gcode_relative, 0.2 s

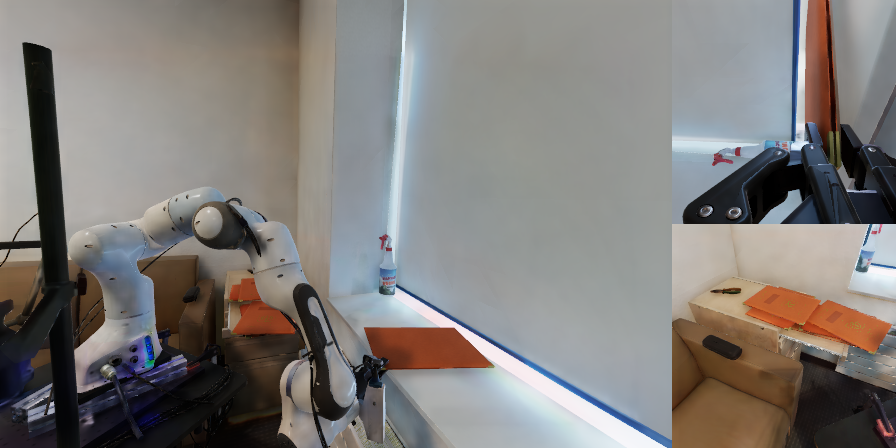R 369 -607 56, 98 -19 2, 2 1 -100, 17. Camera -348 -858 546, 86 50 -11, 51 -86 3

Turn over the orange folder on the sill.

G91 G1 X0.0 Y0.1 Z-0.7 A0.0 B0.0 C0.2 S0.1
